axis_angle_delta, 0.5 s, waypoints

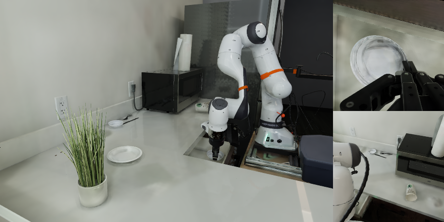R 226 311 -93, 9 -32 -94, -25 91 -33, 4. Camera -31 1297 447, 47 -84 -27, -87 -49 0

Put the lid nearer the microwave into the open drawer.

position: -0.1 1.6 -2.9; rotation: 0.84 0.44 -0.32 2.1; gripper: 0.0
